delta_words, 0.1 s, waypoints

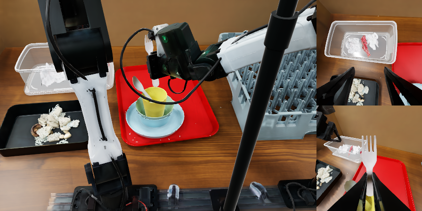R -14 429 678, -44 40 80, 88 3 47, 13. L -256 427 757, -20 82 53, 97 10 20, 65. Camera 626, 0 67 75, 100 0 0

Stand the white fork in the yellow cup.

R left 7 down 29 near 2 tipnear 2 cw 1 tipright 2 close 13 L right 0 tipnear 1 open 1
